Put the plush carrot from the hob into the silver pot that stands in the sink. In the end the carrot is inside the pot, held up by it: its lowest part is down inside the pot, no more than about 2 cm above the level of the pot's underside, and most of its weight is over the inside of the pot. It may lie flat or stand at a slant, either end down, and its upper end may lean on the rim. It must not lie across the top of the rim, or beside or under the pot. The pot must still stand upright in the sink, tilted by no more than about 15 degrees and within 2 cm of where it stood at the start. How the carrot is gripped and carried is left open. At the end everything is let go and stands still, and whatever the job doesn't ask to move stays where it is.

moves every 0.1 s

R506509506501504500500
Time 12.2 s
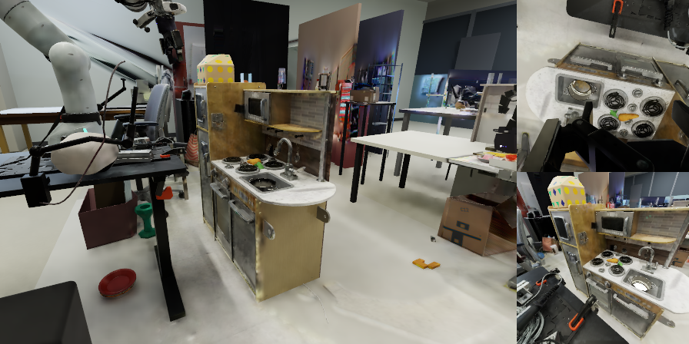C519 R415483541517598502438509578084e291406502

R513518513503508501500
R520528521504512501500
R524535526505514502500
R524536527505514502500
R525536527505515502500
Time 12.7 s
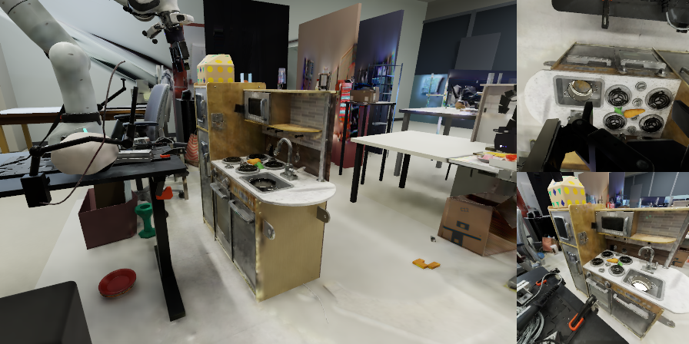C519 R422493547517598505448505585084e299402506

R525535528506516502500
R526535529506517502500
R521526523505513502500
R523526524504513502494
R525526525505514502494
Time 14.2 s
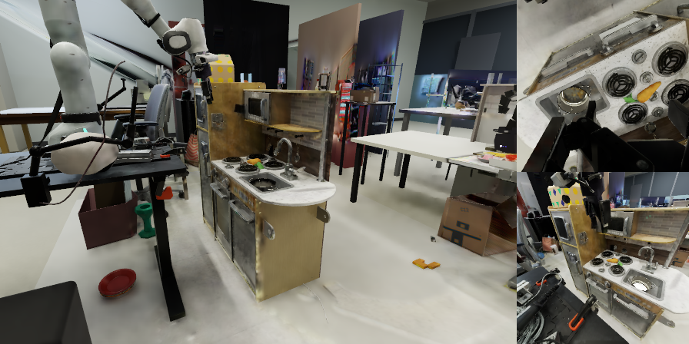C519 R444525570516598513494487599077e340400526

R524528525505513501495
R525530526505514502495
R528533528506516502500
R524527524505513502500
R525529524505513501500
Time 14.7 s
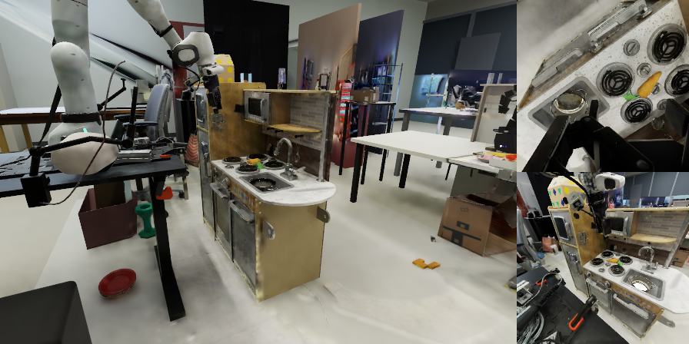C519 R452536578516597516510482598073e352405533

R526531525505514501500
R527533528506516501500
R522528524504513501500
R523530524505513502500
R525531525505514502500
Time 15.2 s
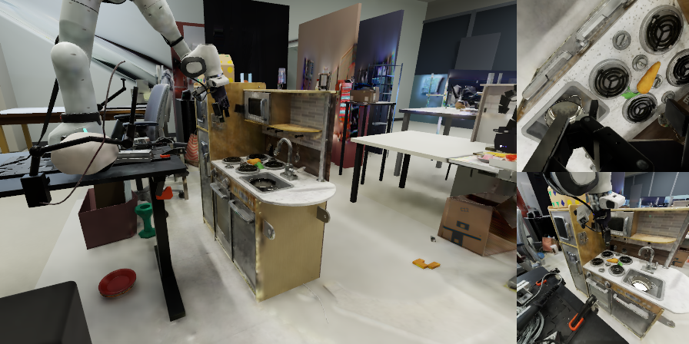C519 R459546585517597519525477594073e363412540

R528534527506516502500
R524528522505513501500
R524531523505513501494
R525533524505514501494
R527535527506516501500
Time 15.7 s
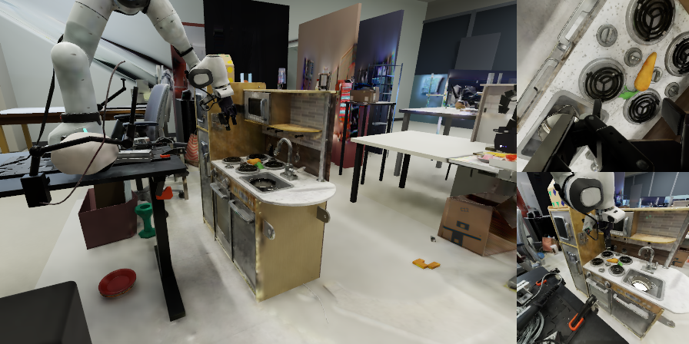C519 R466557592519596521540473588066e373421546

R523529523505513501500
R523532523505513501500
R525534523505515501500
R527537525506516501500
R523530522505513501500
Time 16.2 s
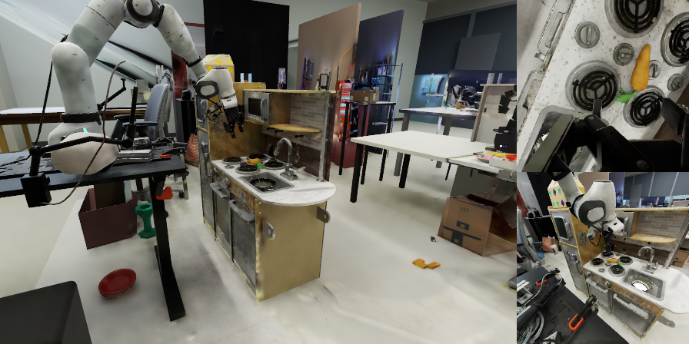C519 R473568599521595523554469579066e380432551

R523533522505513501500
R525534522505515501500
R527538524506516501500
R523532520505513500500
R522532519504511500500
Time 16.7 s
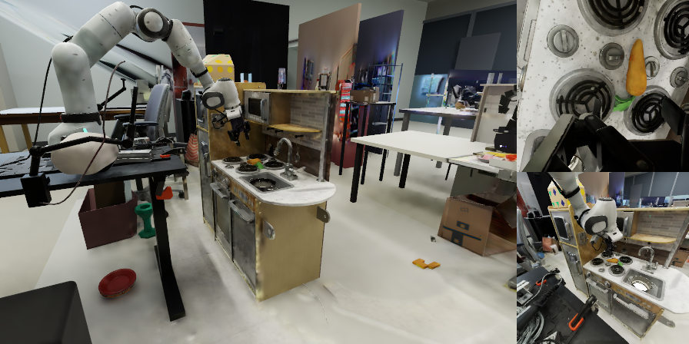C519 R480580606522594525565466568066e386445556

R521530517503509500500
R520527516503508500500
R519525515502507500500
R515519511501506500500
R513517509501504500500
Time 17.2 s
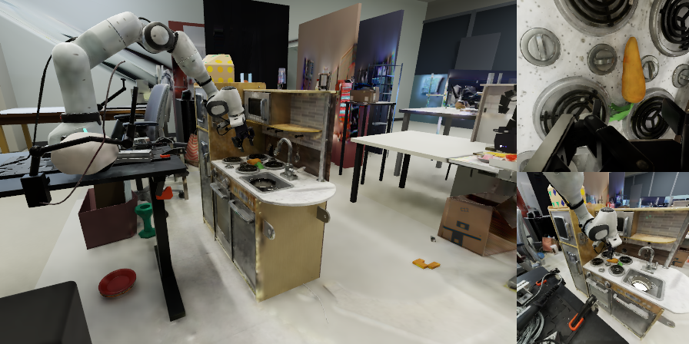C519 R485588610524594526569465563066e389455559

R510514508501503500500
R509512506
R508511505
R507511505
R506511505
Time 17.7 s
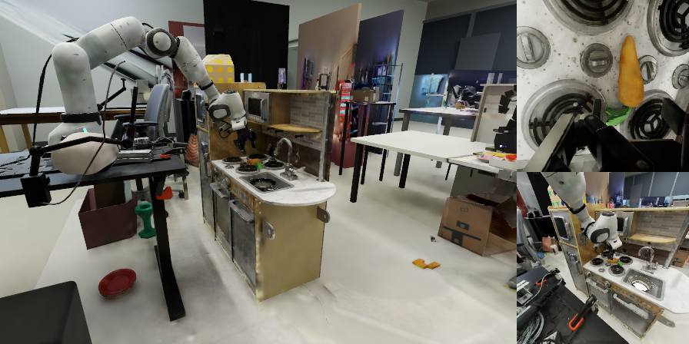C519 R487592612525593526570464562066e390460560

R505511505
R504509504
R502506503
R501504502
R500502501
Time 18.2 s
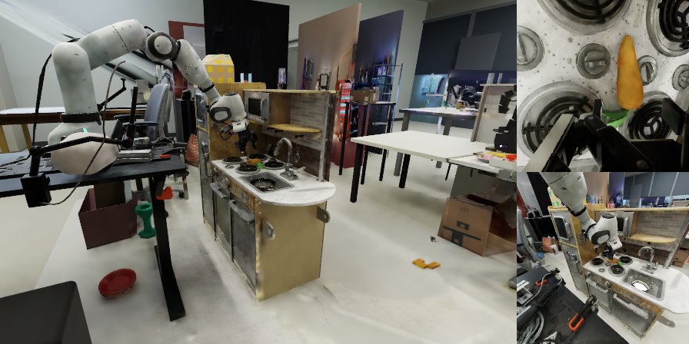C519 R489594613526593527570463561066e391463561

hold
R499502500
R499502500
R499502500
hold
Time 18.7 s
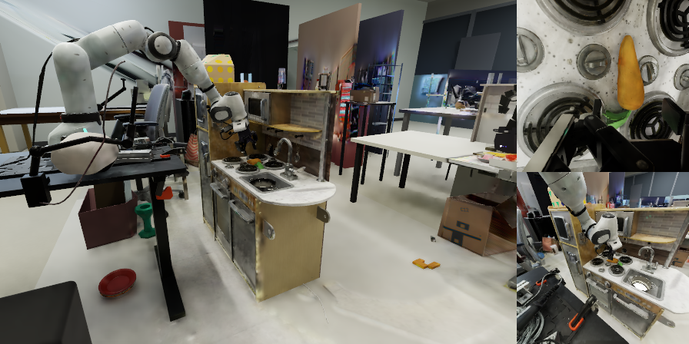C519 R489594613525593526571464561066e390464561

hold
hold
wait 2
R505507504499500499500
R509515507498500499500
R514524510497500498500
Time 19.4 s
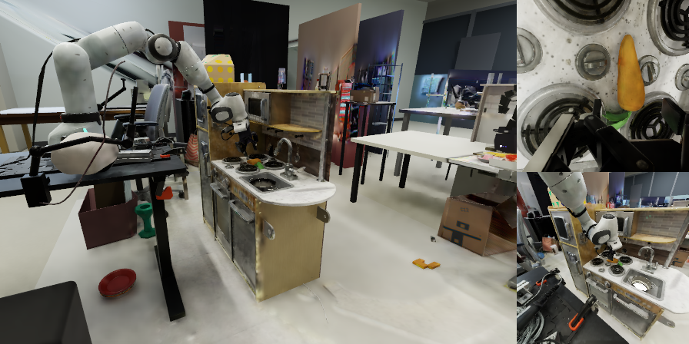C519 R490596614525594525571465561066e390466563

R516529511497500497500
R516530511497500497500
R515526509497500497500
R514521507498499497500
R513516505
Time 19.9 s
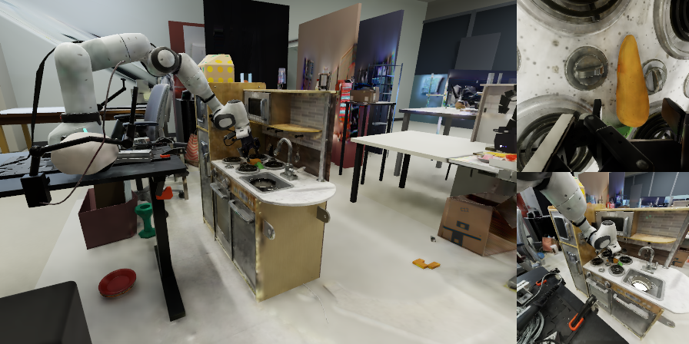C519 R493605617527594523571465561066e389479566

R511513503
R510511502
R509511501
R508511501
R507509500
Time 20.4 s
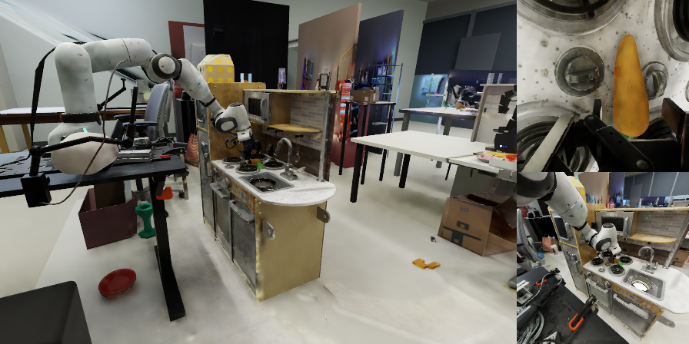C519 R495609619527593523570464561066e389485566

R506508499
R505507498
R505505498499500500460
R504503497499500500460
R504502497499500500460
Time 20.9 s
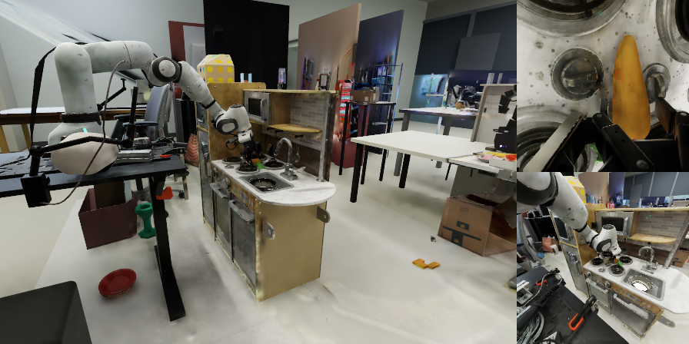C519 R496610620527593523570464561048e389488565

R503501496499500500460
R503501496499500500460
R502501496499500500465
R502502496500500500468
R501501497500500500468
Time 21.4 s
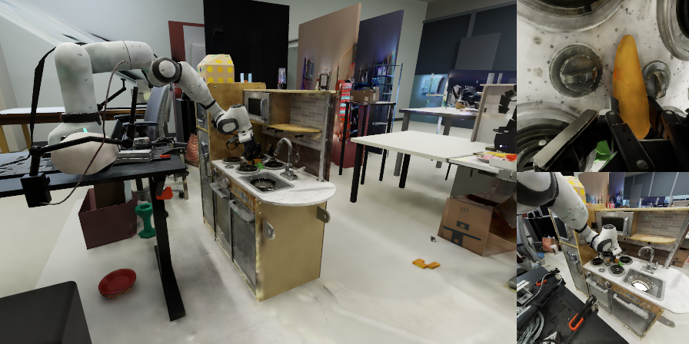C519 R496610619528594522570465562032e389489565

R500501498500500500468
hold
hold
R499500502
R499500502
R499500502
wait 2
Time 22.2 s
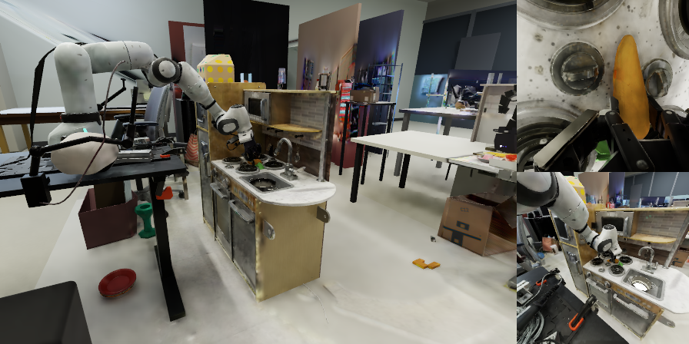C519 R497611618528594522570465562032e389489565

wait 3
R497492496
R494485491
R489472482
R484459473
R483450455495499500490
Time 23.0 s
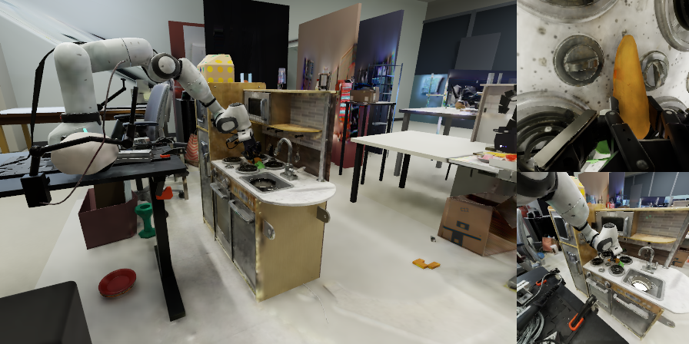C519 R497607615529593522571464560032e390483564

R481445440491500500490
R485455435488500500490
R489467433487500500490
R492479436486500500490
R492487451489499500490
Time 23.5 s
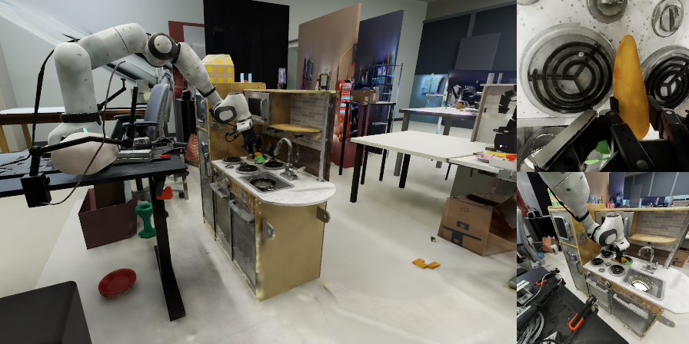C519 R497596597530595512572469562032e390466563

R495491454489500500490
R499492454489500500490
R503491450488501499490
R503490458490501500490
R504491458490502500490
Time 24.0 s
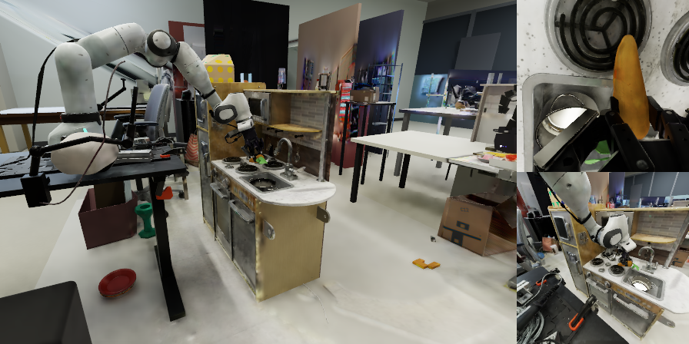C519 R500595580531595499572477565032e390465563

R505492457489502500490
R508494452488502499490
R506495460490502499490
R507497459490502499490
R509497458490502499490
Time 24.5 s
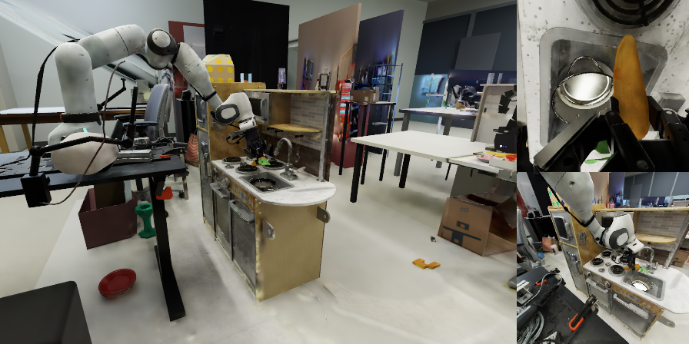C519 R503595565531594488573484566032e390466563

R511496454489502498490
R511496462490501498490
R512504464490501498490
R512512466490501499490
R512515469490501498490
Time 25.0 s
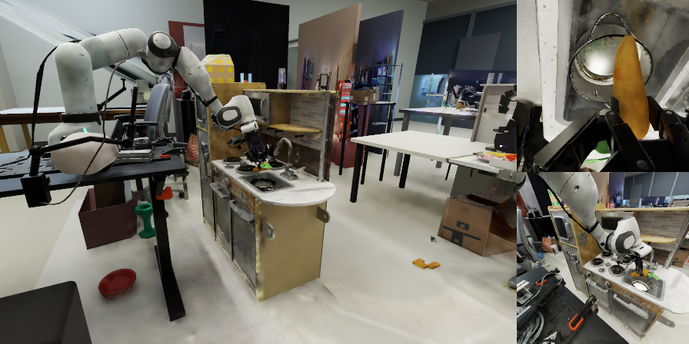C519 R506598550531592477575491566032e391471562

R512525476493501498490
R511531484495500498490
R510525492497500498490
R510523495
R511520497
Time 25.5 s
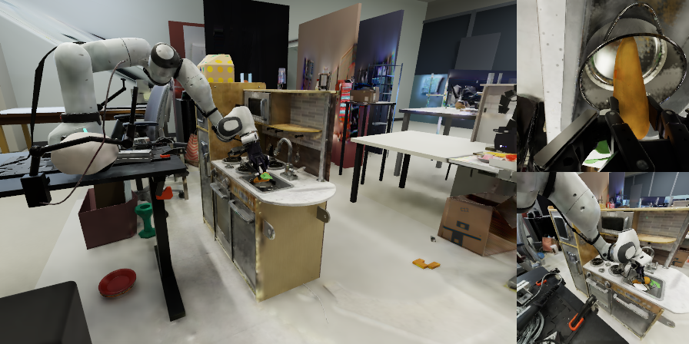C519 R506609545531591473575494565032e392482561

R511517499
R511515499
R510512499
R510509499
R510506499
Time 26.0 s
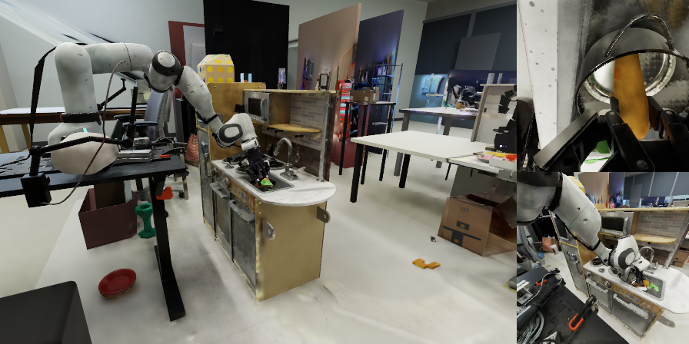C519 R506616545531591472575494565032e393489559

R509502499
R509501498
R508502498e503506492
R507503498e503506491
R507503498
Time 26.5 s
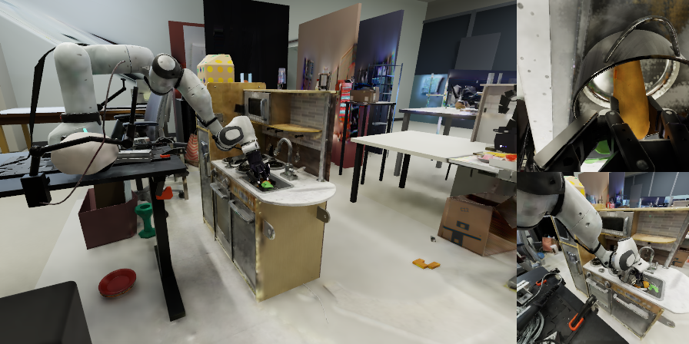C519 R507619544532590472575494566032e393492558

R506501500
R506498501
R505497502
R505496502
R504496501
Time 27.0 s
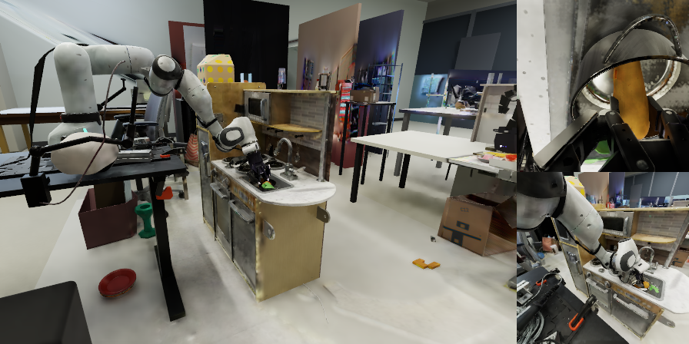C519 R508620544533590472575493566032e394493557

R504497501
R502498500
hold
hold
hold
hold
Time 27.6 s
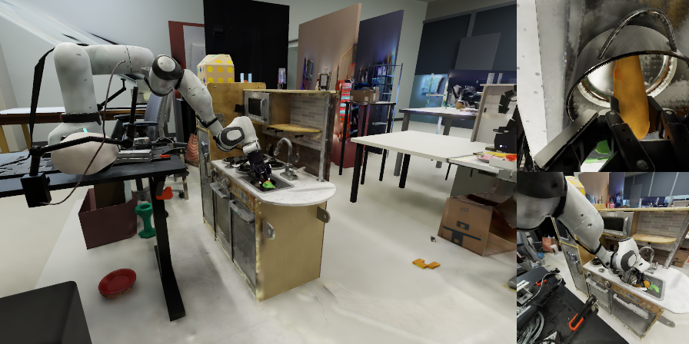C519 R508619544533590472575493566032e394493556

R499499500500500501523
R499499500500500501523
R499497501500500501523
R499496501500500500516
R497490502500500500507
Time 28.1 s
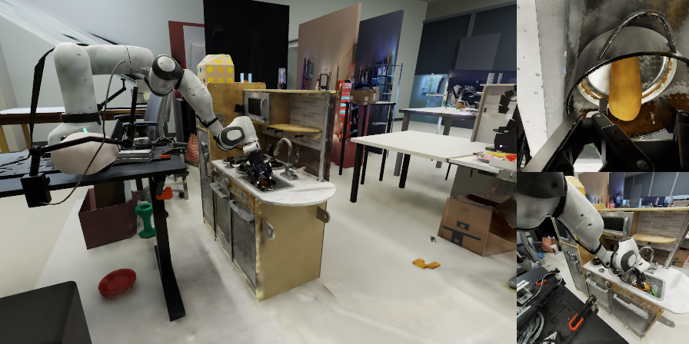C519 R508619545533590472575493566055e394492556

R494483504
R489469506
R483456508
R477441507500499501529
R472430505499499501529e485417523
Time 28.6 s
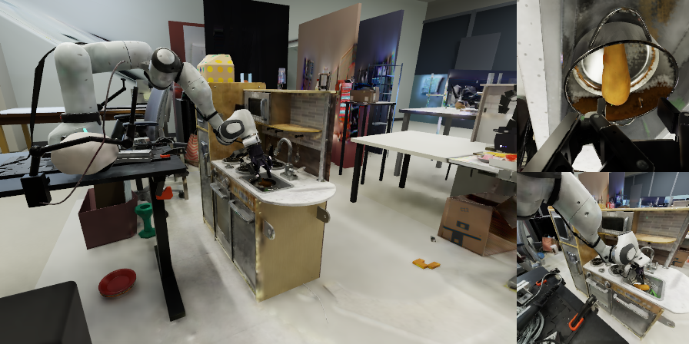C519 R508609547533590472576492565063e393484559

R470431500499499501526
R469436495499499501517
R472456494500499501508
R476474493
R482487494
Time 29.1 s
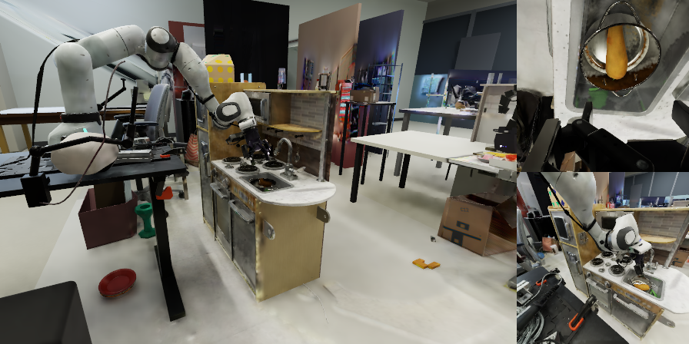C519 R503592548531591472576494565084e390465563

R486494495
R490495496
R492494498
R493494498
R494495497
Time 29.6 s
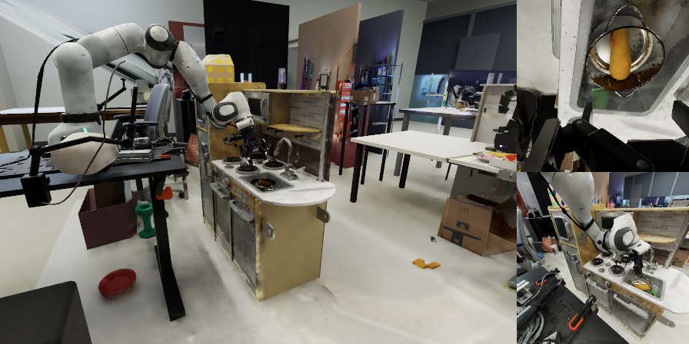C519 R501592548532591473575493566084e389463563

R497496497
R499498497
R501500497
R502501499
R502502500
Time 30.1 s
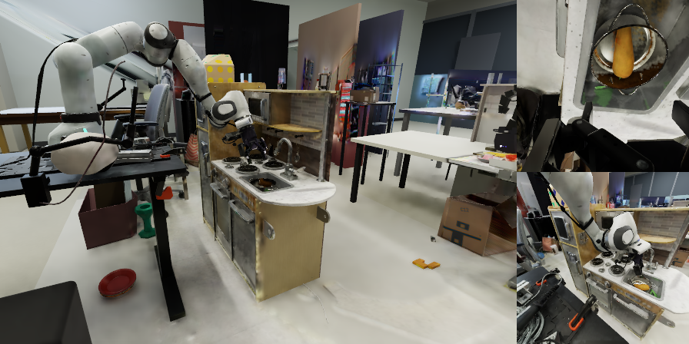C519 R500590547532591472575494566084e388461564

R502502501
R502502501
R502502501
R502502500
R502502500
R502502500
R502502500
R502502500
R502502500
R502501500
R502501500
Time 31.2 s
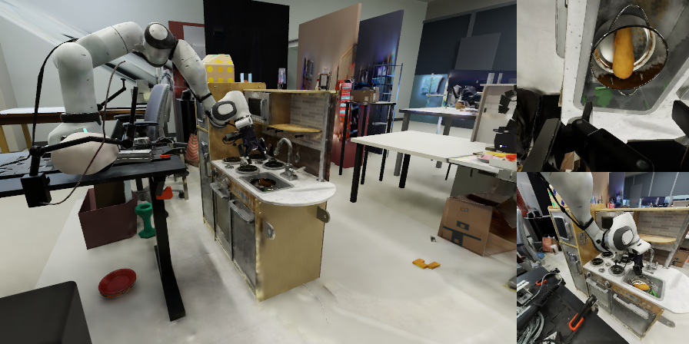C519 R500591547532591472575494566084e388462564

R502500500
hold
hold
hold
hold
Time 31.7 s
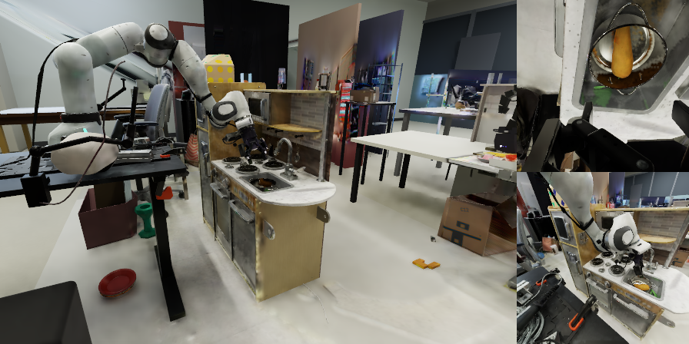C519 R500591547533590472575493566084e389462564

hold
hold
hold
hold
hold
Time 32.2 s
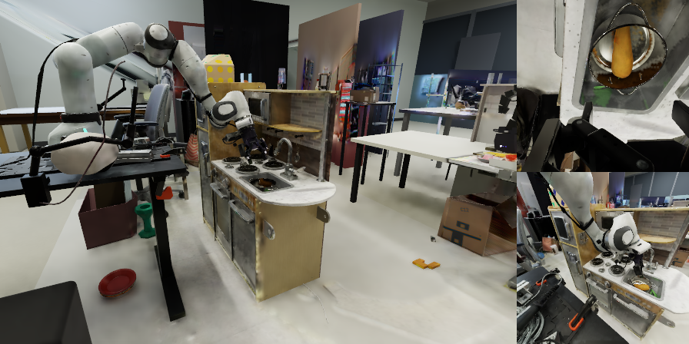C519 R500591547533590472575493566084e389462564

hold
hold
hold
hold
hold
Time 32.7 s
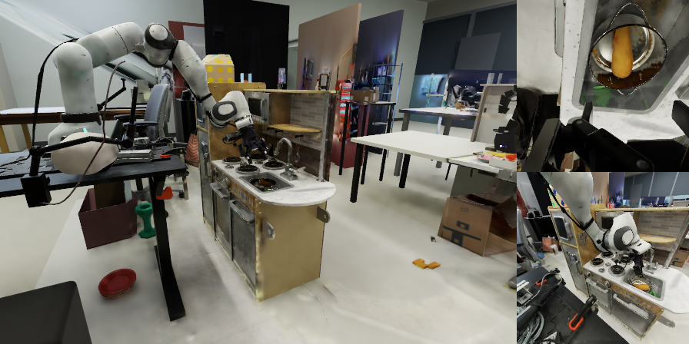C519 R500591547533590472575493566084e389462564

done
